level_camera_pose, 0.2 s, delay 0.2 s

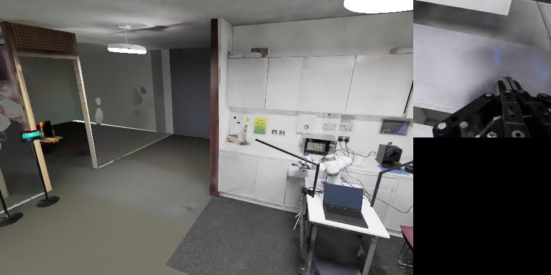R 1305 1255 2502, 24 87 42, -96 14 26, 0. Camera 1160, 0 30 95, 100 0 0
R826814875524587542404514526000

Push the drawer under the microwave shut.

R825813872525587543405514527000
